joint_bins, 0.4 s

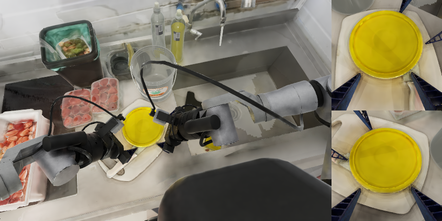R joints 93 -160 -90 -123 -58 39 -50, 351 3 224, 27 54 -79, 87 -50 -4, 102. L joints 99 133 82 -123 87 19 95, 352 139 221, 28 -57 -77, -86 -50 6, 103. Camera 143 36 917, 38 -9 -92, -22 -97 0

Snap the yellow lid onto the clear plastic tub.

127 120 126 132 130 132 133 255 126 134 129 127 111 130 107 255
